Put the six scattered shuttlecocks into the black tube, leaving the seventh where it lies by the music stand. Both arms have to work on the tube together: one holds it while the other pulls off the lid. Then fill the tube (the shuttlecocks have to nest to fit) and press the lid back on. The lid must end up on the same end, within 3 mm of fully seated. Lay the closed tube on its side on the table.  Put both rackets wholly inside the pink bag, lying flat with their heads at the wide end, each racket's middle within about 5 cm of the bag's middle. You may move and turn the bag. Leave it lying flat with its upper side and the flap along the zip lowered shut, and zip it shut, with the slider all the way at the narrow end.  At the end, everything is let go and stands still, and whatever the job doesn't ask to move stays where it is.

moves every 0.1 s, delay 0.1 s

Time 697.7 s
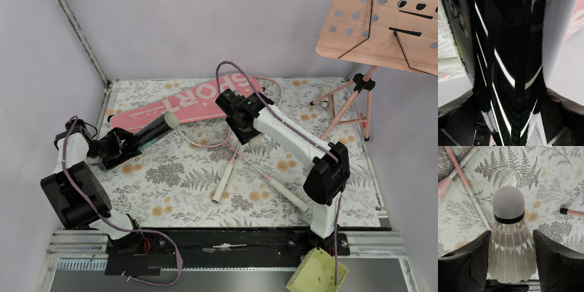C559 R523697382516586548580460544047 L417712376546578543465472589066

R480482515513477486490
R478481516513477486490
R477482516513477485490
R477481516513477485490
R476481517513478485490
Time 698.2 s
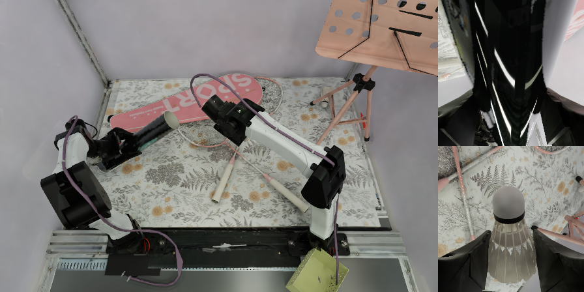C559 R514691383513578561557443560047 L417712376546578543465472589066

R475482517513478485490
R474482516513478485490
R473482516514478484490
R472481515514479484490
R472481515514480483490
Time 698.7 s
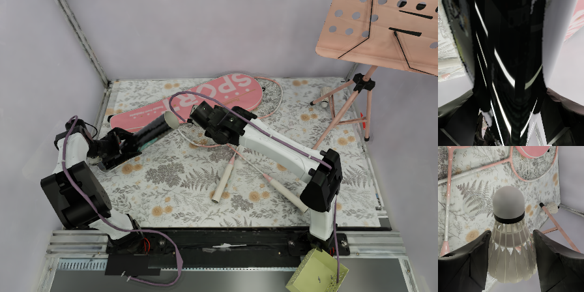C559 R505684384507569572528429565047 L417712376546578543465472589066

R471481515514481482490
R470481515515481482490
R469479515516482482490
R469478514516482483490
R469478514516483482490
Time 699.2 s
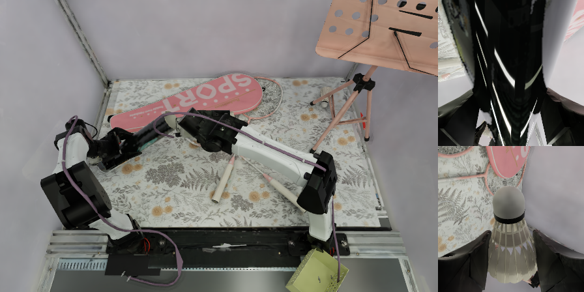C559 R495678385501558581495419558047 L417712376546578543465472589066

R469479513516484482490
R469479513517484481490
R468478512517484482490
R469478511517484482490
R469481510516484481490
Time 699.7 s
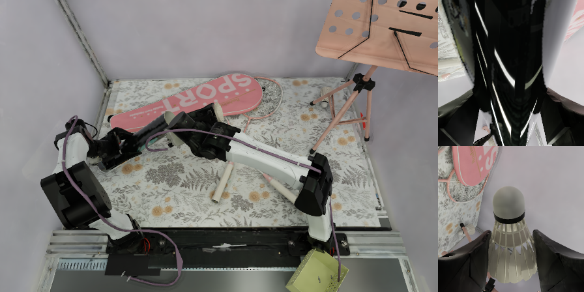C559 R484670386492546589466415541047 L417712376546578543465472589066

R467486509516484480490
R464489508516484480490
R458502505513488484490
R457513503510492488490
R460519502507496493490
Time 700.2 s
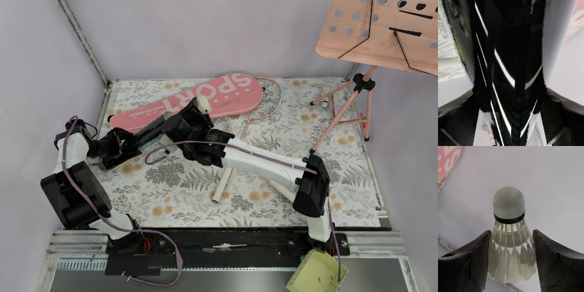C559 R472665387483535592442421520047 L417712376546578543465472589066

R466515502506498497490
R475505502506500502490
R481499503505501505490
R484498503505502505490
R487499503504502505490
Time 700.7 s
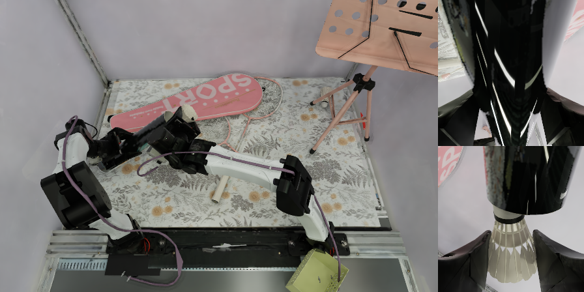C559 R461673386482534592436425515047 L417712376546578543465472589066

R488501503504502504490
R489502502503502504490
R489502502503502504490
R489502502503502505490
R489504502503502504490
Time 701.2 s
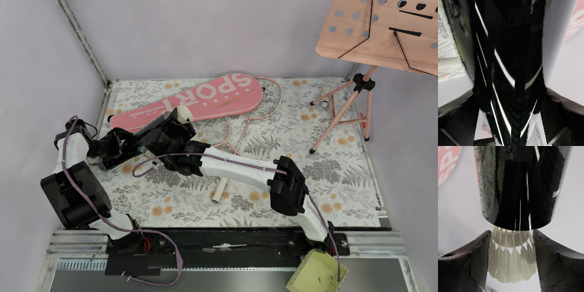C559 R458675385482534592435425514047 L417712376546578543465472589066

R491504502503502504490
R493502503503502504490
R495500503503502505490
R496498504503502505490
R496498504503502505490
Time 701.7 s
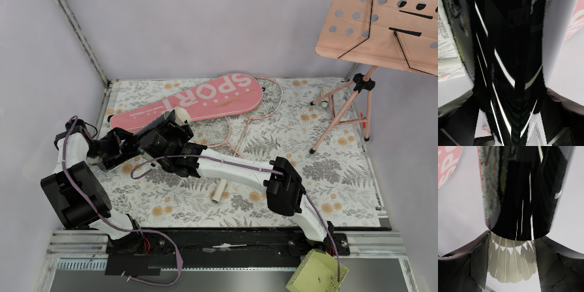C559 R457676385482534592435426514047 L417712376546578543465472589066

R496498504502502505529
R496498503502502505529
R497498502502501504526
R499498501501501503500
hold
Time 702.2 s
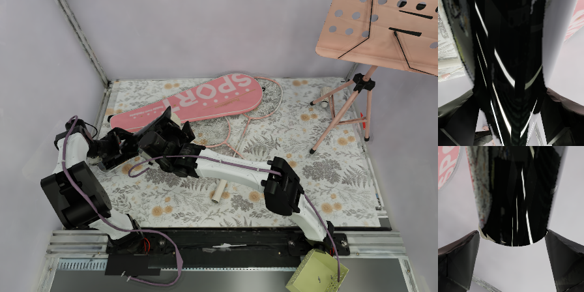C559 R456676386482531593438423514075 L417712376546578543465472589066

hold
hold
hold
hold
hold
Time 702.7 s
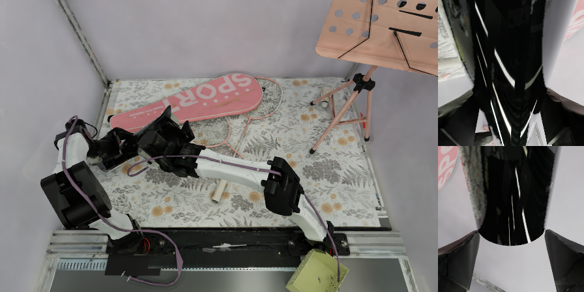C559 R456675386482530594439422514075 L417712376546578543465472589066

hold
R511492495
R521483489
R523482489
R535477486497502502500
R543474486494504506500
R541480488494504506500
R542497493489507507500
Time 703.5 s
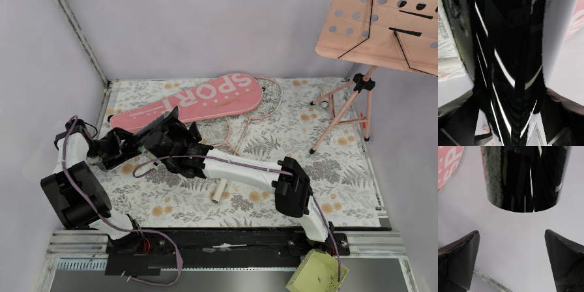C559 R465671382484533593441422518075 L417712376546578543465472589066

R540514496484509508500
R532520499485507506500
R535525502483508507500
R538525501482510509500
R542528500480512511500
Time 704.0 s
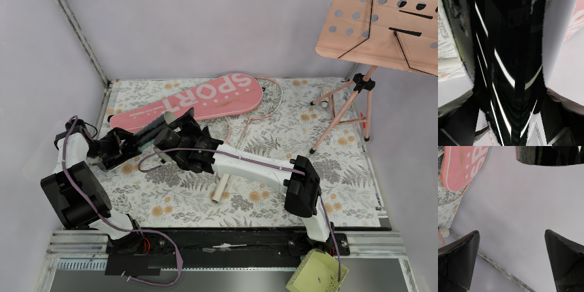C559 R474677383490544589449421533075 L417712376546578543465472589066

R545529499478514512500
R545529498478515513500
R543528496478515513500
R541527495478516513500
R540527494478516513500
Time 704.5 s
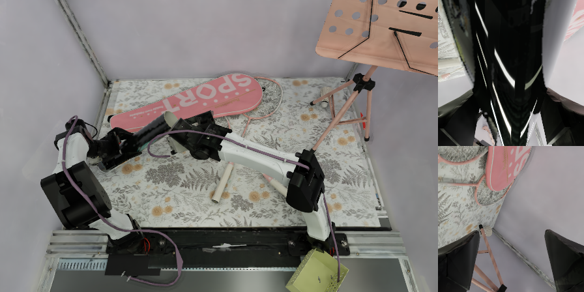C559 R489689386500563577470426561075 L417712376546578543465472589066

R539526493479517513500 L502500502500503502490
R537525492479518513500 L504500503500506504490
R536525491479518512500 L505500504499509506490
R534526491479518511500 L505501506499511509490
R533526491480519511500 L505503505499511510490
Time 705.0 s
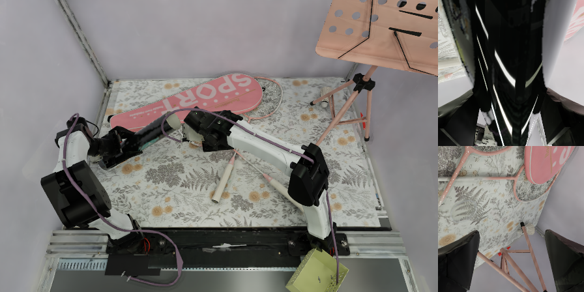C559 R500698388505577564494437577075 L419712377547578541469471591066

R531527491480520511500 L504505503499511510490
R529528491479520510500 L504505502499511511490
R528530491479520510500 L503505503498511511490
R527531491479520509500 L503505504499511511490
R525530491479520509500 L502505504499511511490
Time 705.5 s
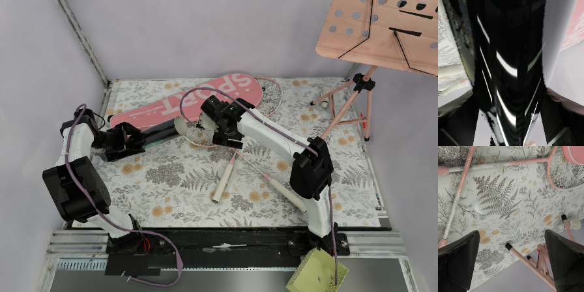C559 R513706389509588546522453585075 L422712379545582535484468594066

R524527491480521509505 L500505502499508509490
R523526491480521509505 L498504500498506507490
R522524491481522509506 L496504499499503505490
R522523490481522509500 L495504499499502504490
R514516489485515507500 L496504500499502504490
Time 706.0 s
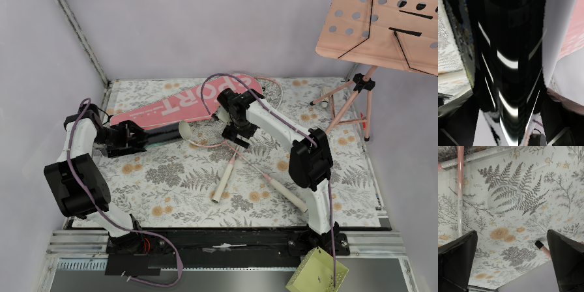C559 R524717390511596525552473581082 L423712380543585532493468594066

R513515489485514507500 L496504500499502504490
R511513489486512507500 L497503500499501503490
R511513490486513506500 L498501500
R511510490488510505500
R509508490489508504505
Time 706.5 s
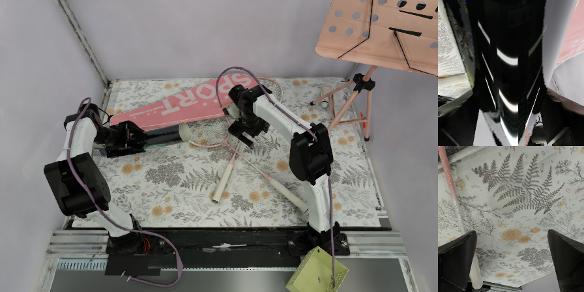C559 R530723391508599514566484573082 L422713380540586530495469595066

R506506489490507504504
R506506489490507504500
R508508490489507504500
R509508490489507504500
R508507491490507504500
